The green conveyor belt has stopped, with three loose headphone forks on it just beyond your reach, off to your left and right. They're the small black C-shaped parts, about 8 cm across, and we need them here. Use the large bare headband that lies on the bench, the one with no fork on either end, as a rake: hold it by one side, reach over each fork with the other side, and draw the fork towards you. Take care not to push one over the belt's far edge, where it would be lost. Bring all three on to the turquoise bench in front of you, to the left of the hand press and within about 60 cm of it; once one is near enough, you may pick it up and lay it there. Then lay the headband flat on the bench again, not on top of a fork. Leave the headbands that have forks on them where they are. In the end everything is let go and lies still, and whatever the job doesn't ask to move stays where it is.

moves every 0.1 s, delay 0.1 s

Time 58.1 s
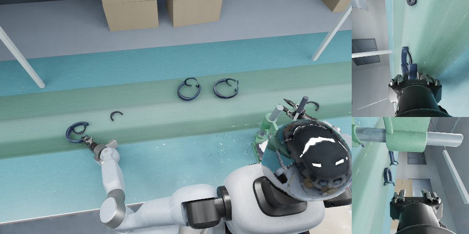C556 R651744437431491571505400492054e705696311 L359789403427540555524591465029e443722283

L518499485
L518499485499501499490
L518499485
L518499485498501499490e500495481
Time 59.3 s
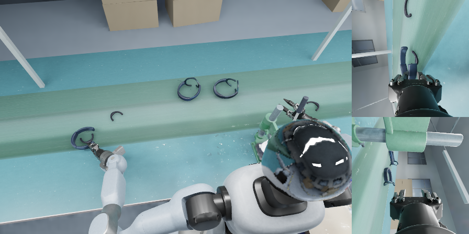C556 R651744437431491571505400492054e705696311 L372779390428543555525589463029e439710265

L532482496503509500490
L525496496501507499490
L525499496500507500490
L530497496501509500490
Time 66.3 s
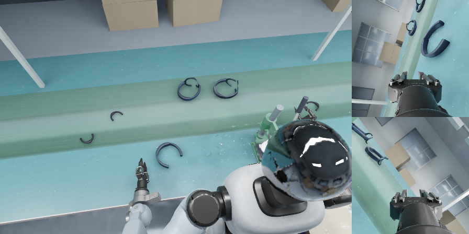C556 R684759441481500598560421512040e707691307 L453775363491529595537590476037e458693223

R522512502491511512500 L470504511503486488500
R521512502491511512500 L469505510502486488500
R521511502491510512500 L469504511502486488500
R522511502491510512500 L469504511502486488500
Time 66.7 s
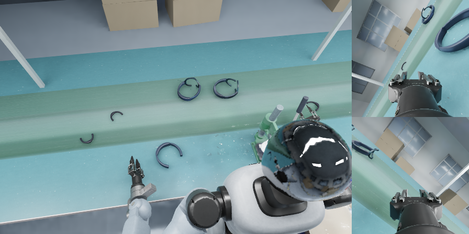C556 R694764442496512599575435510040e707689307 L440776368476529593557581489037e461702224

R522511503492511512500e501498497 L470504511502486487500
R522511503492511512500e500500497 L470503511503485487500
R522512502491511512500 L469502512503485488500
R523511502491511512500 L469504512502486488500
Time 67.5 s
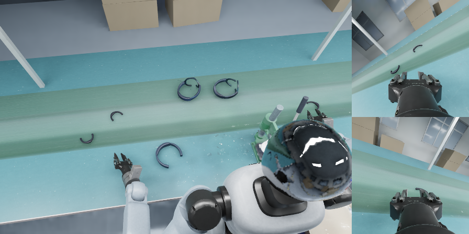C556 R714775443518540590594467495040e708686307 L415779377452539579581555523037e465722232

R525509505492511512500 L467502512503486488500
R525510504491512512500 L467502511502485488500
R525509504492512512500 L467501511502485488500
R525508505493511512500 L467501512503485488500
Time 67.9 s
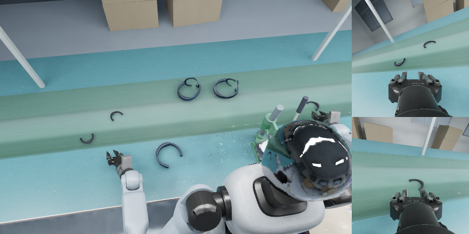C556 R724780444524555580597483483040e707689308 L403781382444546569583539541037e466732242

R526510504492511512500 L466502511503485488500
R525508505492511511500e493526507 L466502511503485488500
R523507505493511511500e492526510 L466502510503485488500e488507536
R514504504497507507500 L467503510503485487500e484501537
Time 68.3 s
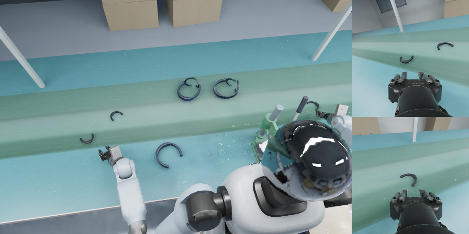C556 R733785444525568568595495470040e705696311 L390782387440555558578522559037e466741257

R507499503500502502500 L467503509501486488500
L480503506500491493500
L483503506501492494500e488494519
L484507505501491492500e484490519
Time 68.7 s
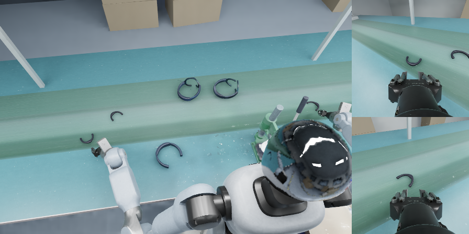C556 R736785445525570567594499466040e704700312 L380784391440564549568508573037e462742270

L479500505501492494500
L486501504500494496500
L489503502500495497500
L492504503501496496500e485487506
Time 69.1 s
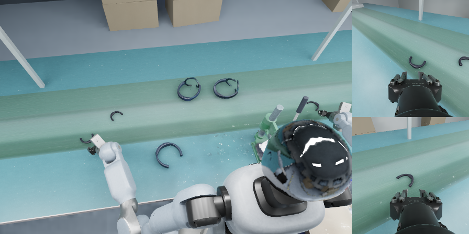C556 R736785445525570567594499466040e704699312 L373783392440567545562503578037e458739276

L492504502500496496500e481482503
Re501495502 L489500499499497499500
Re501494502 L493501501500497498500
L494502501500497498500
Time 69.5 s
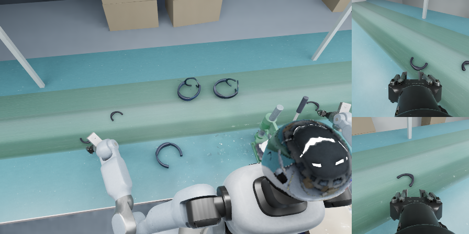C556 R736785445525570567594499466040e704699312 L370784393441569542558500581037e453735279

L495501502500497498500e486484502
L496504501500497497500e482480500
L493500498
L497500499
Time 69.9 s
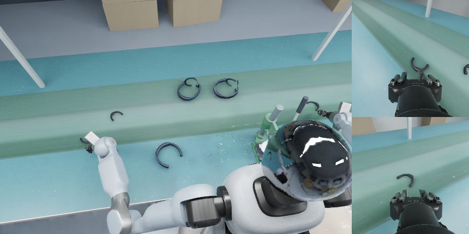C556 R736785445525570567594499466040e705698313 L368784394442571540555497584037e450731280

hold
hold
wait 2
R503502508 L491502505500498501500
R505503517 L484503510500497501500
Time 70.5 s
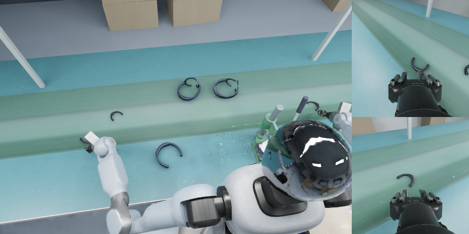C556 R736785446525570567594498466040e704699314 L368784394442571540554498584037e449730282

R507506524500499500500 L480506514500496500500e491489525
R509507524500498500500 L480508513500495499500e491486526
R509505516 L482504507499496500500
R508507511 L487506505
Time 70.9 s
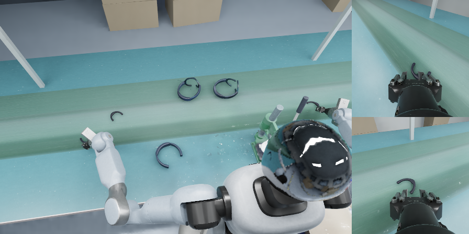C556 R738787454523570567595498469040e700706321 L361786399439571537550498587037e447727290

R505509510 L490510506500498500500
R502511508 L493512505e497493512
R503508506 L495509504e495491508
R503507504 L493505500
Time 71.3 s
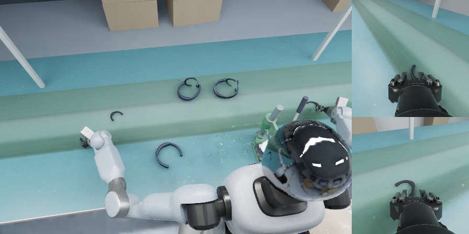C556 R740790458523570567595498469040e697709326 L357789402439571535548498588037e447726296

R502507503e498499507 L496505501
R501507502e498498506 L497506501
R502506502 L499507502
R501506502500499500500 L499507502e497494504
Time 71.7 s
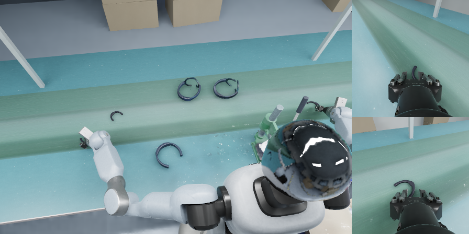C556 R741792460524570567595498468040e696710329 L355791402438571535548498588037e446724297

R499507502 L499506502e496493504
R501504501 L497503500
R500502501 L498501500
hold
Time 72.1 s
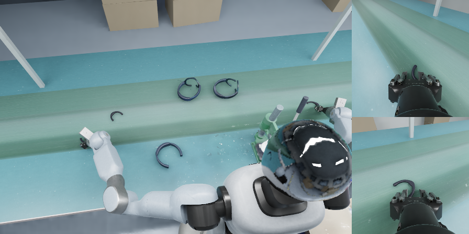C556 R741793460523570567595498469040e695710330 L355793403439571535548498588037e445723298

R499502500
R498502500
hold
hold
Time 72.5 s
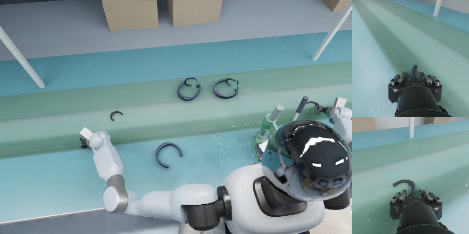C556 R741794460523570567595498469040e695710330 L355793403439571535548498588037e445723298

hold
R500500500500500500460 L501500500500499500463
R500500500500500500460 L501500500500499500463
R500500500500500500471 L500500501500500500474
R500500500500500500490 L500499500500500500490
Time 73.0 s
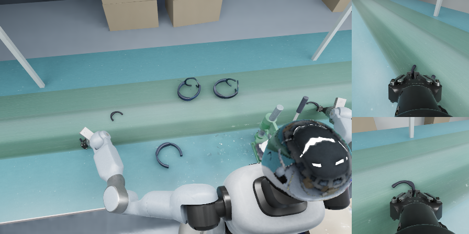C556 R741794460523570568595498469011e695710330 L355793403438571535547498588011e445723298

R500500500500500500490 L500500499500500500490
R500500500500500500490 L500500499500500500490
R500489498 L500488499
R499478497 L501477499
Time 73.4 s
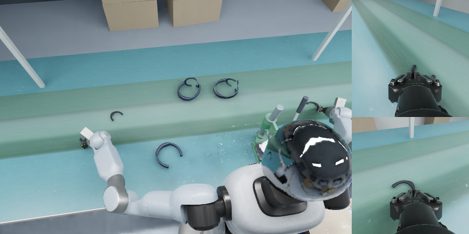C556 R741793460523570567595498469011e695710329 L355793403439571534547498588011e445723298

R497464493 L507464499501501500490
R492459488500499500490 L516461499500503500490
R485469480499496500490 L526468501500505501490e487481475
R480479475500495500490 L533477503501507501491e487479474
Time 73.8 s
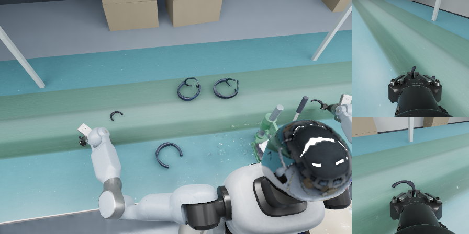C556 R739781456523571567595498469011e701702322 L359780401439571536548498587005e442719292

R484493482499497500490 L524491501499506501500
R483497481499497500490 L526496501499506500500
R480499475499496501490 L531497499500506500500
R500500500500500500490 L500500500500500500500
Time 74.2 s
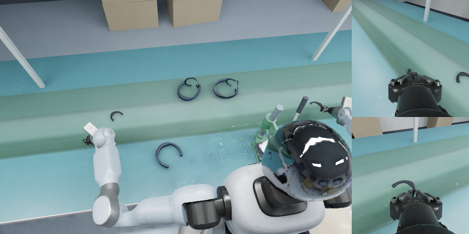C556 R733777447519571568596499474011e706693314 L370776401442571540555498583000e439714285

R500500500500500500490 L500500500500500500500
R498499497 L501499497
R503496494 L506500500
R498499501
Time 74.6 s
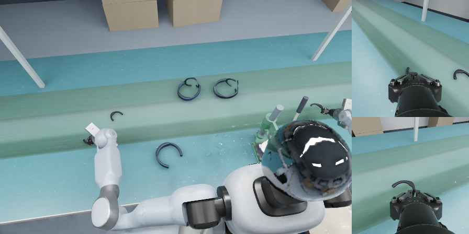C556 R733778445519572567597499474011e707690312 L371776401442571541556498583000e439713283

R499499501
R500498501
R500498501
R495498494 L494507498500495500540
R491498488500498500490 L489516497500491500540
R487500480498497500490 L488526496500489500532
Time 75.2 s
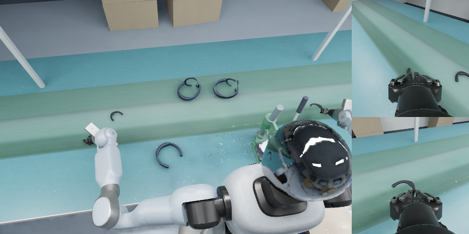C556 R731777444519571568597499474011e707687311 L369777401440570538552498585017e440715285

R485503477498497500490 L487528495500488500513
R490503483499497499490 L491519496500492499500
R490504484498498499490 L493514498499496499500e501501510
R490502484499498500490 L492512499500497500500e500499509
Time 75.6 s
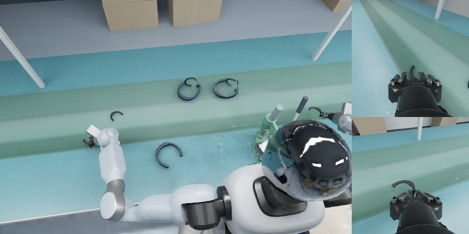C556 R727777437516572568597499477010e708677309 L365785400436571531541498591039e443721291

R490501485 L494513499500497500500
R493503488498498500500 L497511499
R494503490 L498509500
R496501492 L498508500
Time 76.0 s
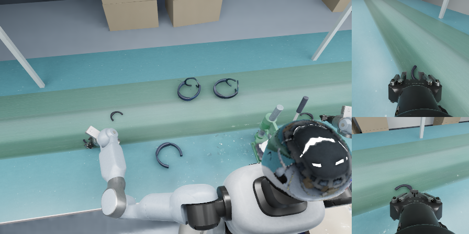C556 R723777432515573567598499480000e708670309 L362789400435571529538497592039e444722294

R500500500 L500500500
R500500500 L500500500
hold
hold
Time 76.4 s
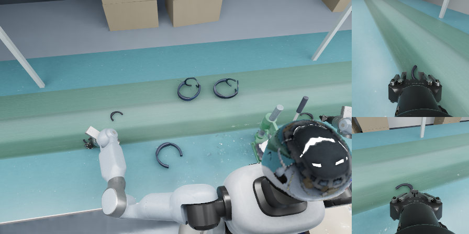C556 R723777432514573567598499480000e708669309 L362790400435571529538497592039e444722294

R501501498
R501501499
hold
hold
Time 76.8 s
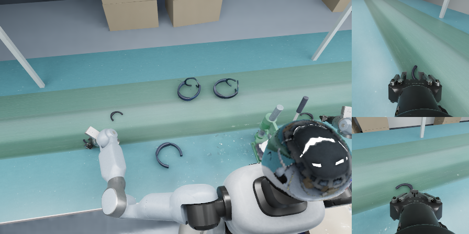C556 R723777432515573567598499480000e708670309 L362790399435571529538497592039e444722295

hold
R500504503501495500540 L500500500500496499500
R499507506501490500540 L501500499499493498500
R502509509501486500532 L504501501499490496500
R503509511501484500513 L504501500499488495500
R506509512501485500500 L503500501499487495500
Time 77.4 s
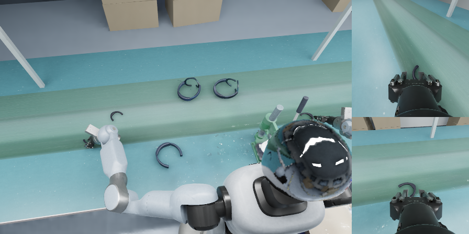C556 R721780434502572569600499498037e708675309 L362790399435573520528498596039e446723300

R506508513502485501500 L502500500499488495500
R505507514502484501500 L501501501500494497500
R507507513502485500500
R507502510502493500500 L501502499
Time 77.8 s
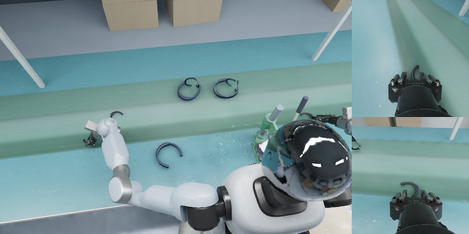C556 R720785438484572568597499523038e707690311 L362790399437576512516498599039e449724308

R507503508501494500500
R502505507501490500500
R503505508501492501500
R505502505501495500500
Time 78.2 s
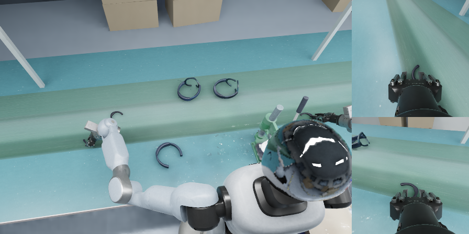C556 R721787441475571566593499536038e703699317 L363790399437577512516498599039e449724308

R504501505501496500500
R502503504500495500500
R501503505500494500500
R503502505501494500500
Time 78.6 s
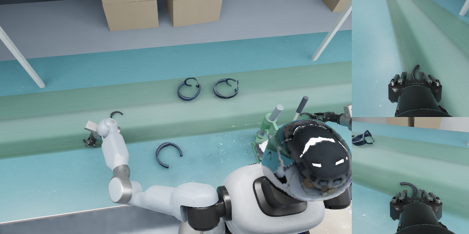C556 R721789443469571564589499545038e700704324 L363790399437577512516498599039e449724308

R503502505501496500500
R504502502
R502500501
hold
